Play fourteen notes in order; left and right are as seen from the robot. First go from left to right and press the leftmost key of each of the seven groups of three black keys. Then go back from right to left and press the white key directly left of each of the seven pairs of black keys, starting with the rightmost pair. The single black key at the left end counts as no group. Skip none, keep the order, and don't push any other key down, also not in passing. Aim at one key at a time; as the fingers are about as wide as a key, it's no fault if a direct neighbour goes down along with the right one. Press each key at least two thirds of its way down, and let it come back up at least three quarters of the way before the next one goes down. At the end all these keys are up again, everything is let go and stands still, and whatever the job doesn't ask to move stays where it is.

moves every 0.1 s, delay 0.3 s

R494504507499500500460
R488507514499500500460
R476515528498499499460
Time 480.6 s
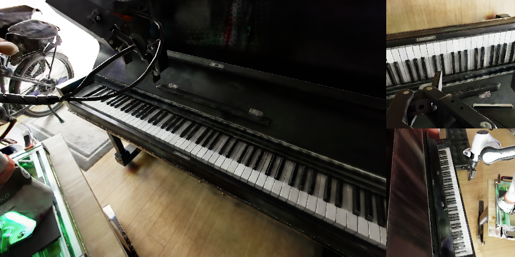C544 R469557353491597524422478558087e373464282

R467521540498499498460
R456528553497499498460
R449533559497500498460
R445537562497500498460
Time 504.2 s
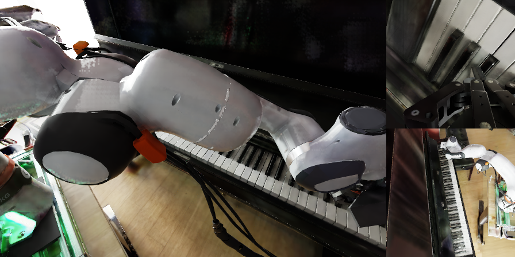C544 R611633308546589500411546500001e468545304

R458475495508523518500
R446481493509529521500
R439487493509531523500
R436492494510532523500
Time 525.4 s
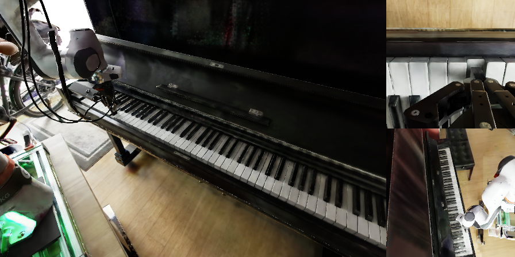C544 R408636413500600500415500552001e399477351

R419482541
R420492540
R428502539497500501500
R452511528496500500500
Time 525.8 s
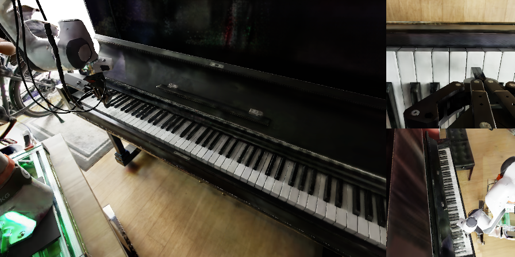C544 R396630422501600502415499552001e394476351

R473517518496500500500
R491518508497501500500
R500515502
R503510500
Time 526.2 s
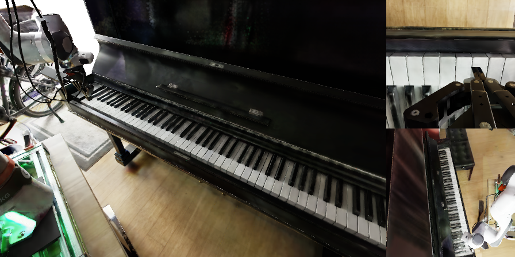C544 R373630433500600502414499551001e386479355

R503506500
R502504500
R501503500
R501502500
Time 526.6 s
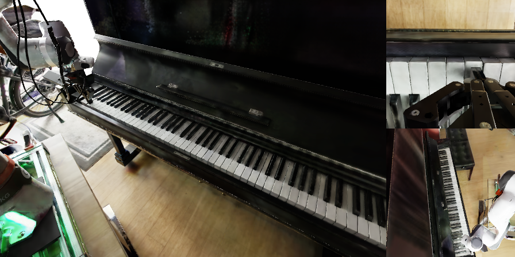C544 R372635435500600500415500552001e385483360

R500502500
hold
hold
hold
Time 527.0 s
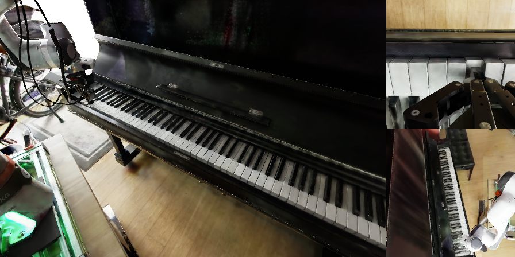C544 R372637435500600500415500552001e385483361

hold
R500501500
R500503500
R500503500
R500503500
R500503500
R500503500
R500503500
R500503500
R500503500
R500503500
R500504500
R500505500
R500505500
R500505500
R500505500
R500504500
R500505500
R500505500
R500504500
R500505500
R500488499
R499472498
R497451494
R494433489
R488421475498500500540
R484416462497500501540
R482427453497500501540
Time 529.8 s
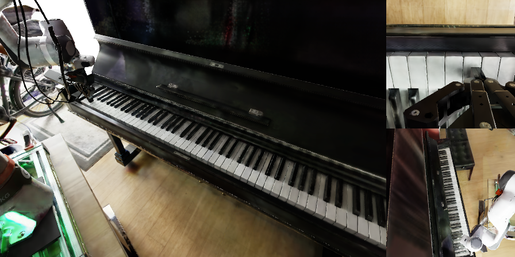C544 R372632437501600502415500552001e385481358

R482439450497501501540
R485457453498501501540
R488471458497501501540
R493482467497501501540
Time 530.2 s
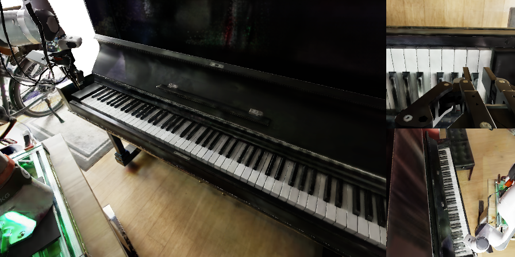C544 R368612433501600502414500551027e385471345

R496488474497501501538
R498491480497501501529
R498492482497501502520
R498492484497501502510
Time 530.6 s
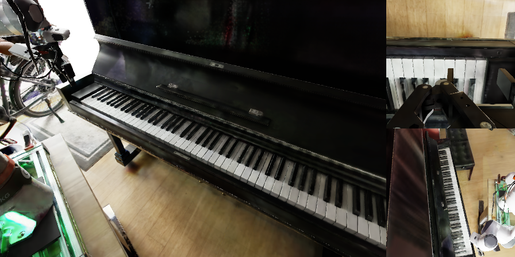C544 R365605427501600502414500551064e384466335

R498492484
R499492487
R499493490
R501496494
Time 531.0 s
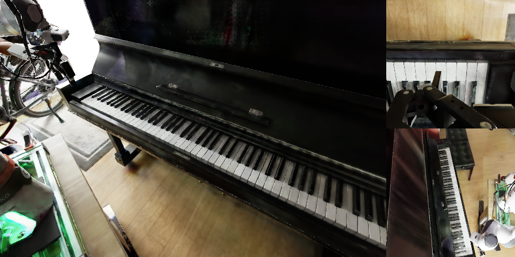C544 R365605425501600501415500553087e384466334

R501499498
R502501501
R501502502
R501503503
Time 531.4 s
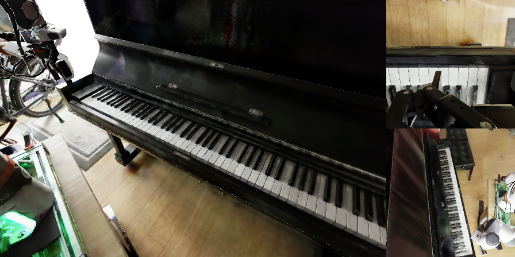C544 R364602421500600499415500552087e384465331

R500502503
R500502502
R499502502
R499502502
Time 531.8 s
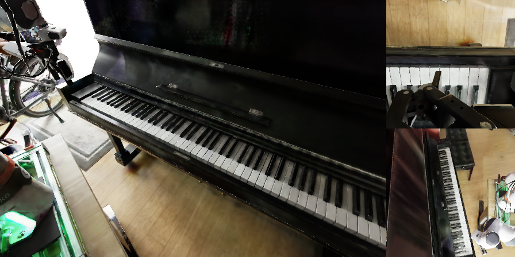C544 R365602421500600499415500552087e384464330

R499502502
R500502503
R500502503
R500501503
R499500504
R499499504
